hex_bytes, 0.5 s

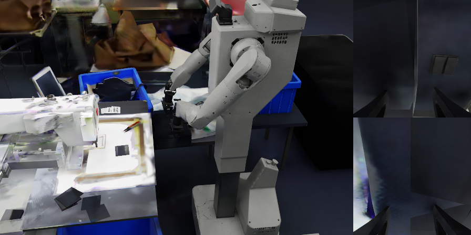R -78 1428 2164, -18 98 -4, 20 0 -98, 51. L -15 1430 1887, -17 98 -6, 20 -2 -98, 51. Base. Head -8 55. Camera 1540, 0 56 83, 100 0 0

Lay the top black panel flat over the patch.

7F07D07F88057FA7F4FFF7F87BA7E98357F2806FFF800800800800800
